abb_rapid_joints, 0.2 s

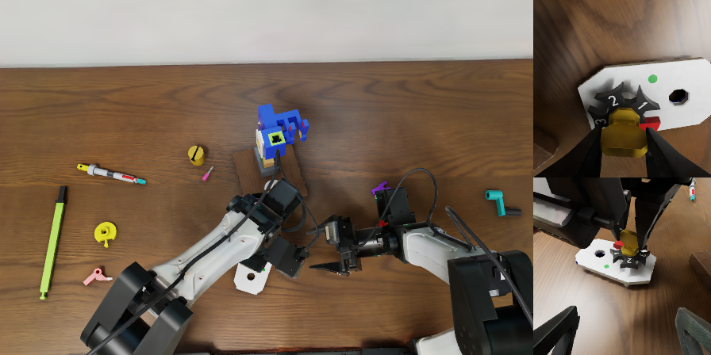R joints 8 97 34 -12 -67 -74, 231 -64 80, -2 93 -38, 100 2 1, 69. L joints -41 100 64 -53 -1 78, 235 54 65, 2 0 -100, -88 48 -2, 29. Camera 50 42 932, 38 -1 -93, -3 -100 0
T_ROB_R: MoveAbsJ [7.7,96.8,33.8,-11.7,-67.2,-74.2], vmax, fine, tool0;
T_ROB_R: g_MoveTo 69.3;
T_ROB_L: MoveAbsJ [-41.3,100.3,64.1,-53.0,-0.6,77.7], vmax, fine, tool0;
T_ROB_L: g_MoveTo 29.2;

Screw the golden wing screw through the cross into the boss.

T_ROB_R: g_MoveTo 70.5;
T_ROB_L: MoveAbsJ [-41.8,101.1,64.4,-53.8,-0.1,82.4], vmax, fine, tool0;
T_ROB_L: g_MoveTo 0.0;
